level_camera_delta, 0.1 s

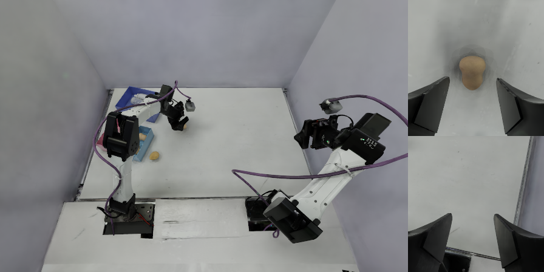R 383 556 346, -18 57 80, 97 -1 22, 61. L -116 805 568, 54 82 19, 33 1 -95, 67. Camera 855, 1 86 52, 100 -2 0

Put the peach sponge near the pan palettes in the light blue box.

R500500500500500500501 L501524502499501501501
